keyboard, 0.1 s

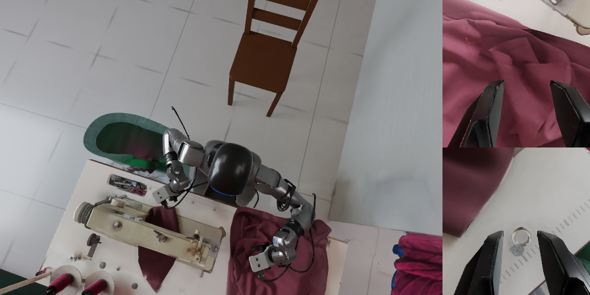R -229 1183 58, -43 86 -29, -53 2 85, 28. L 131 1088 -170, -50 86 -15, -30 -1 96, 40. Camera 1201, 0 97 23, 100 0 0

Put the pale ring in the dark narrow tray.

R> r1 x3
